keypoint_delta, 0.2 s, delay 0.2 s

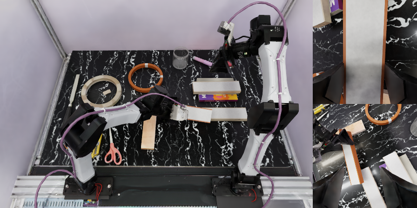R 211 637 568, -82 52 25, 39 19 90, 63. L 60 869 497, 72 64 28, -12 51 -85, 65. Camera 949, -1 85 52, 100 2 0

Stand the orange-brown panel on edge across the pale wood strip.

R451539513511508461492523454 L466473504521455566513477480
